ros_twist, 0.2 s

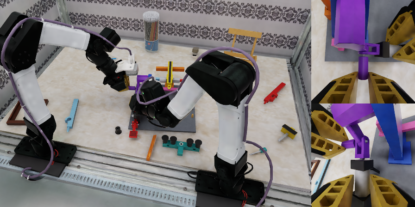R 243 49 61, 62 62 -48, 35 -76 -54, 22. L 291 106 87, 12 -51 -85, -99 -15 -4, 14. Camera -433 -181 755, 69 17 -70, 23 -97 -1

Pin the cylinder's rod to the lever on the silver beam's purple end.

right_twist: {linear: {x: 0.000, y: 0.000, z: 0.000}, angular: {x: 0.00, y: 0.00, z: 0.00}}
right_gripper: {position: 0.000}
left_twist: {linear: {x: -0.008, y: -0.003, z: 0.000}, angular: {x: 0.01, y: -0.10, z: 0.00}}
left_gripper: {position: 0.000}
